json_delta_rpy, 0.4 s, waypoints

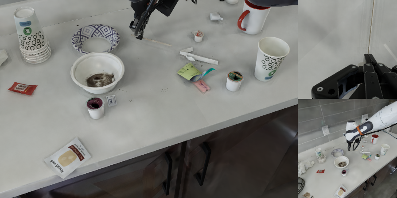R 724 190 54, 5 7 -100, -77 63 1, 2. Camera -111 439 752, 62 -21 -76, -31 -95 1

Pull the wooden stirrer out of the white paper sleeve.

{"arm": {"position": {"x": 15.0, "y": 2.5, "z": -36.2}, "rotation": {"roll": -1.3, "pitch": 0.8, "yaw": -0.5}, "grip": 0.00}}
